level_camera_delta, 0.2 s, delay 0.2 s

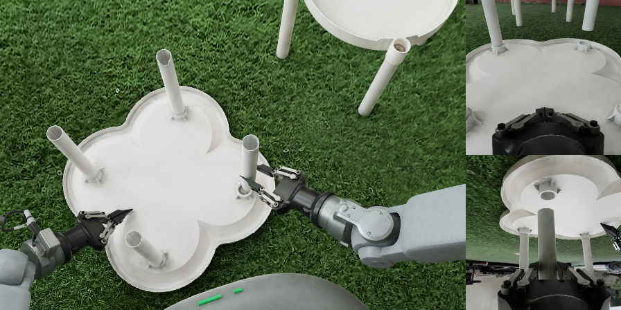R 32 1083 318, -75 42 52, -57 0 -82, 28. L -231 1226 270, 66 53 54, 63 1 -78, 0. Camera 1248, 0 95 31, 100 0 0

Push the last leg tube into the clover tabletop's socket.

R497513502500500500472
